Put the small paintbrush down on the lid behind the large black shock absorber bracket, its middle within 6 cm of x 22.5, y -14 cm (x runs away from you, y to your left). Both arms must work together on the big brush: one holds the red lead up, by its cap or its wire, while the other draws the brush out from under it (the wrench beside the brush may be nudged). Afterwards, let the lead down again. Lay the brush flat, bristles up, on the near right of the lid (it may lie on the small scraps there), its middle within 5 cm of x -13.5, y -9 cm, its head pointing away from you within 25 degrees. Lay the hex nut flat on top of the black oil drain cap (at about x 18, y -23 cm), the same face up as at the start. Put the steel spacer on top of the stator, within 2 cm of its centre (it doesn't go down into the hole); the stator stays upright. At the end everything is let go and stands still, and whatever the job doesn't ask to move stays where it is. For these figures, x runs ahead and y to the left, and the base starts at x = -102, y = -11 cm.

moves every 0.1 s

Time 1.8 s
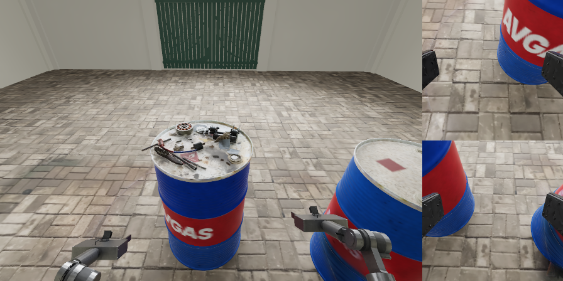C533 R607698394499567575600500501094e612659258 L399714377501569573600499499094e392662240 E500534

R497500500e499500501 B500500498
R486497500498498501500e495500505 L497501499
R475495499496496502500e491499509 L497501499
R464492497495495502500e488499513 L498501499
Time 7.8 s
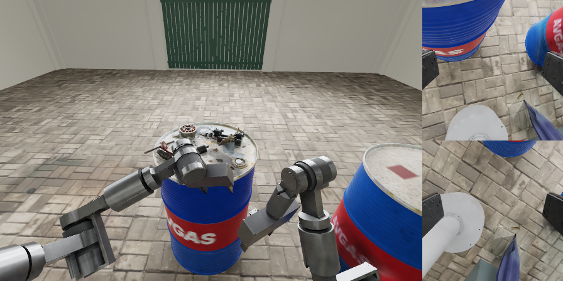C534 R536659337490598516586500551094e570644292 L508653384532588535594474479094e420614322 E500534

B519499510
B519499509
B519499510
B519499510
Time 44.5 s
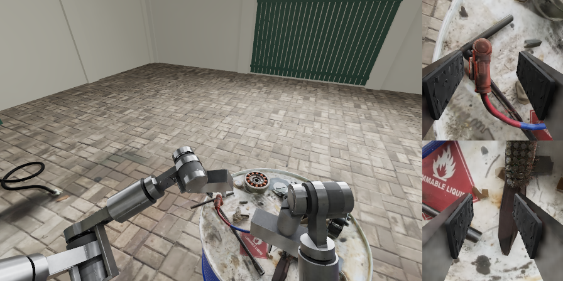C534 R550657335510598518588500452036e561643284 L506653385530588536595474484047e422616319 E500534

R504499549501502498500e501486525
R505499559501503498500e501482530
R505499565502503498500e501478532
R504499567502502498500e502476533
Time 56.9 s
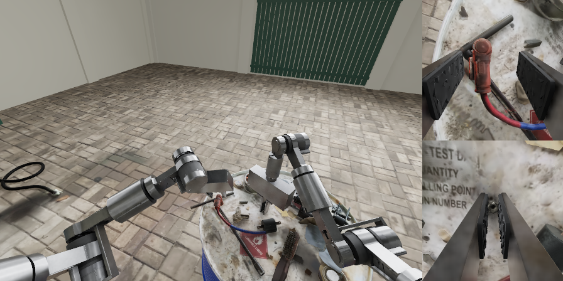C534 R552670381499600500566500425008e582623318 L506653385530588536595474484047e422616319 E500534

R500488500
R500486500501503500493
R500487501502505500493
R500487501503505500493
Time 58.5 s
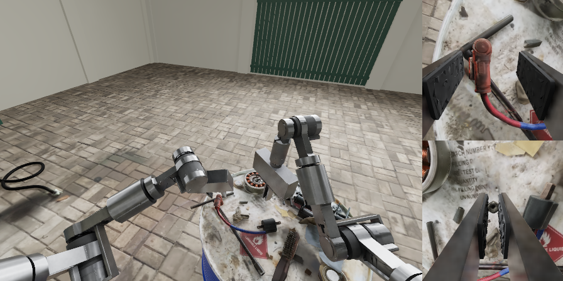C534 R551650381500599511545509411008e578619320 L506653385530588536595474484047e422616319 E500534

hold
R504499502e501500500
R516496508501500500493e504499501
R533492514503499500493e508499502
R549490518503500500493e511498503
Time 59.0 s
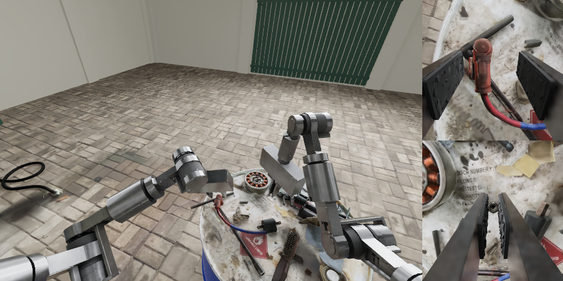C534 R561648385500599513546511412008e580619320 L506653385530588536595474484047e422616319 E500534

R563490518503501500493e514497504
R573492514e516497504
R579494507e518496505
R581498499e519496504
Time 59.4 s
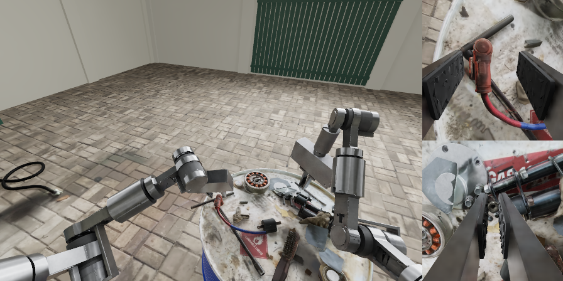C534 R588645391500599515547513413008e586617322 L506653385530588536595474484047e422616319 E500534

R580502492499501499493e519497503
R572505486497502499493e518496503
R559506484497502500493e515496503
R544505485497501500493e512497502
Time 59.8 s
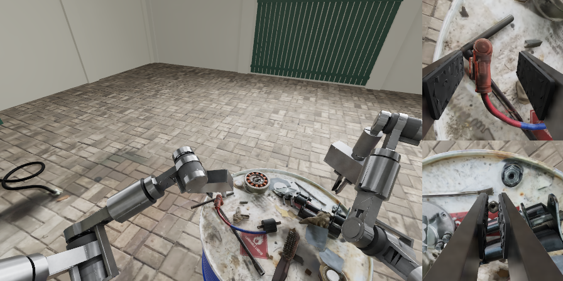C534 R620646386501599511546510412008e593616323 L506653385530588536595474484047e422616319 E500534

R526504490e508499501
R509502497e503500500
R502500499
hold
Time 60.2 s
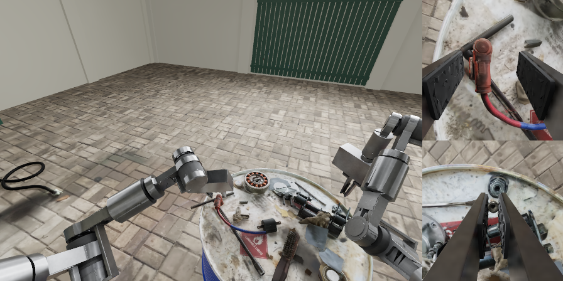C534 R625647384501599510545509411008e595615324 L506653385530588536595474484047e422616319 E500534

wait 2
R501506501498500501493
R501512501495500502493
R501513500493500502493
R502512500494500501493
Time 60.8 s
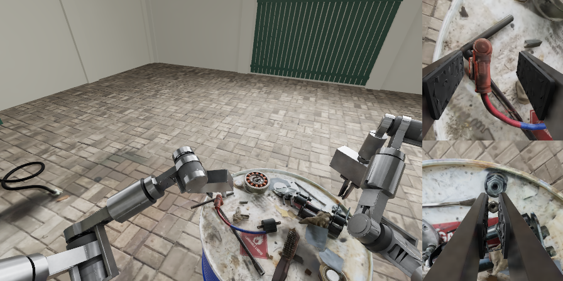C534 R625651384499600503546503411008e596614324 L506653385530588536595474484047e422616319 E500534

R502513501496500500493
R501513500
R501513500
R500514500e506509495
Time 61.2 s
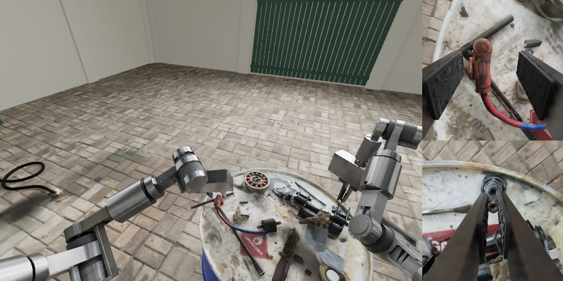C534 R626657384500600500545501411008e597615324 L506653385530588536595474484047e422616319 E500534

R500513500e506509495
R501514499
R500514499
R500513500
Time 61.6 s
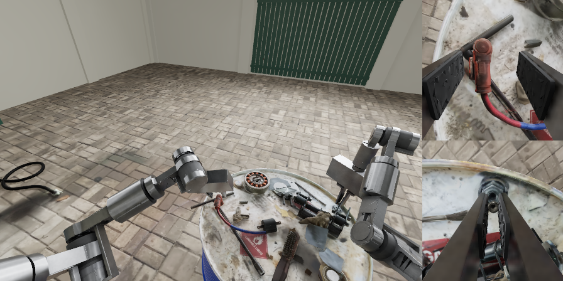C534 R626662384500600500545500411008e599618322 L506653385530588536595474484047e422616319 E500534

R500513500
R500513500
R500511500
R500508500
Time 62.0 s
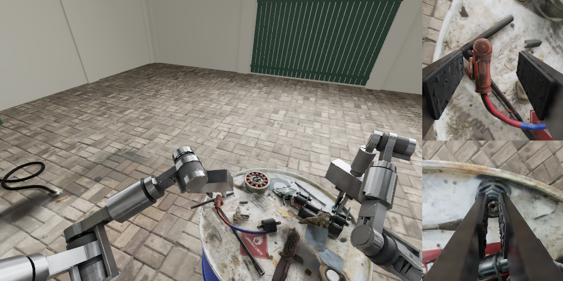C534 R626667384500600500545500411008e599620320 L506653385530588536595474484047e422616319 E500534

R500503500500500501514
R500501500500500501510
hold
hold
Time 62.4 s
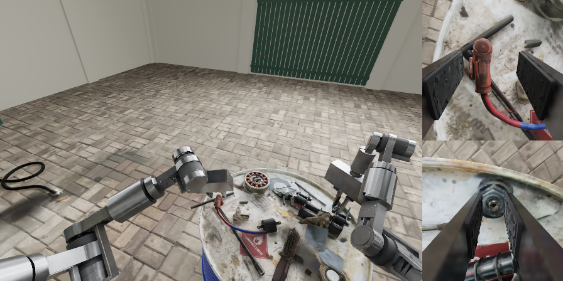C534 R626668384499600500545501411019e599620320 L506653385530588536595474484047e422616319 E500534

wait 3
R500495500
R500489500
R500487500
R500487500
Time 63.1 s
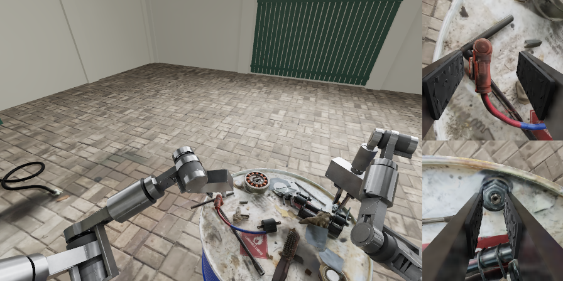C534 R625664384498600500545501411019e599619321 L506653385530588536595474484047e422616319 E500534

R500487500
R500487500
R501487500
R501487500e506497503
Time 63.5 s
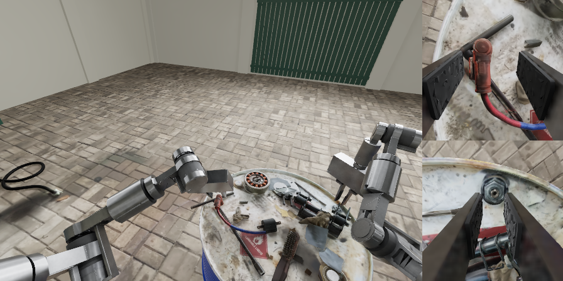C534 R625658384498600500545501411019e599616323 L506653385530588536595474484047e422616319 E500534

R500487500e507497503
R500487500
R500487500
R500487500
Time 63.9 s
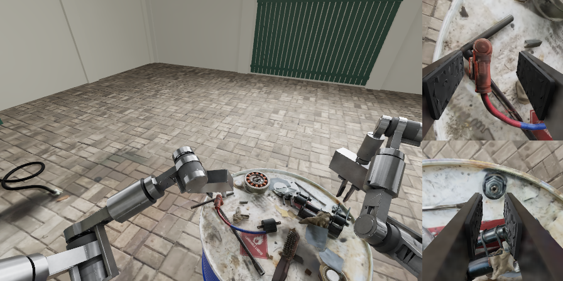C534 R625654384498600500545501411019e601614324 L506653385530588536595474484047e422616319 E500534

R501487501
R501488501501500499500
R500487500503500499540
R500487500505500499540
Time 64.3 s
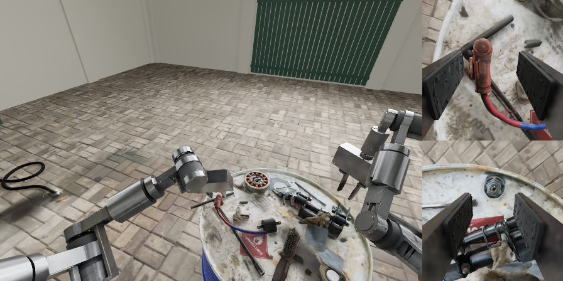C534 R626647384500600504545503411048e601613325 L506653385530588536595474484047e422616319 E500534

R500488500505500499523
R499488500505500499500
R500493500
Re505502499
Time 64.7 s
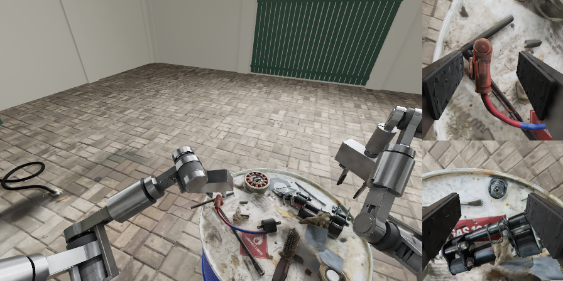C534 R627643385501600509545508411060e600613325 L506653385530588536595474484047e422616319 E500534

Re505501499
hold
hold
hold
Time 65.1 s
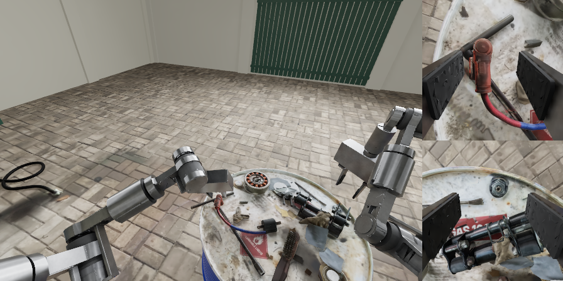C534 R626643385501600510545508411060e601614325 L506653385530588536595474484047e422616319 E500534

hold
hold
hold
hold
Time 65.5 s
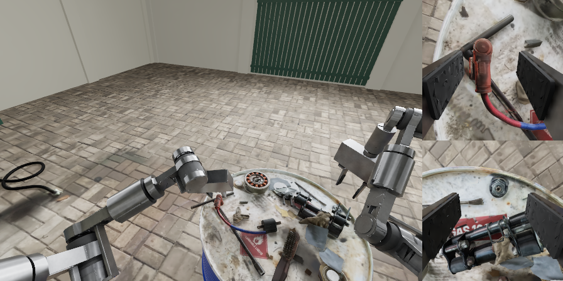C534 R626643385501600510545508411060e601614325 L506653385530588536595474484047e422616319 E500534

hold
hold
hold
hold
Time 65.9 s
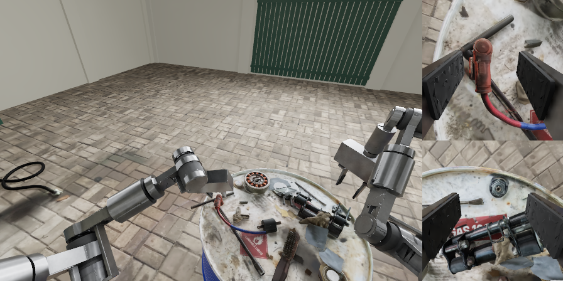C534 R626643385501600510545508411060e601614325 L506653385530588536595474484047e422616319 E500534

hold
hold
hold
hold
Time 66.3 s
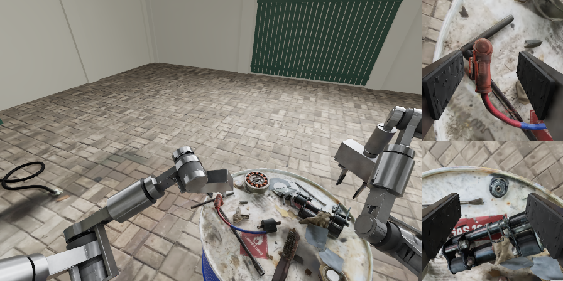C534 R626643385501600510545508411060e601614325 L506653385530588536595474484047e422616319 E500534

done
